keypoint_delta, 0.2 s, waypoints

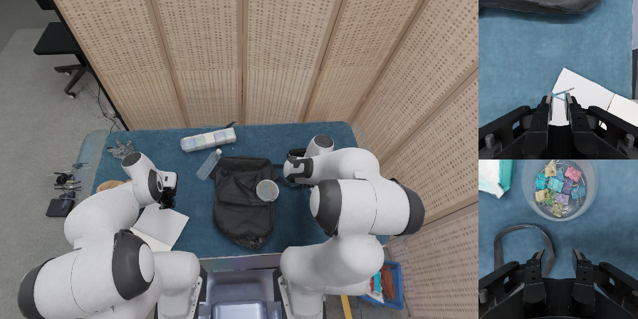R 303 1065 512, 1 100 -1, 6 -1 -100, 37. L -293 1023 390, 19 98 -9, 3 -10 -99, 16. Camera 1160, 0 86 51, 100 0 0

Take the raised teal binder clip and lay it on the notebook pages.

R500500500500500504500500495 L489501496489503515490500484
